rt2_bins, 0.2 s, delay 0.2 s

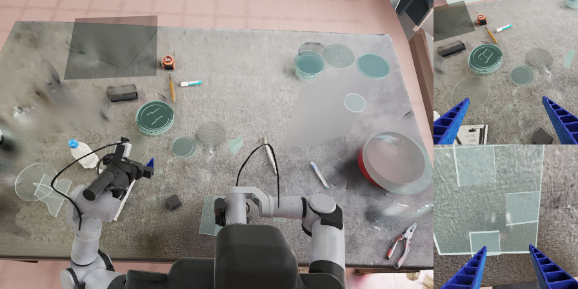R 255 -17 48, 4 0 -100, -10 -99 0, 60. L 439 327 308, 80 -19 -57, -25 -97 -3, 103. Camera 31 58 1263, 44 -1 -90, 3 -100 2

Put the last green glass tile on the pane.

0 140 84 128 128 117 128 100 128 128 128 128 128 128 0
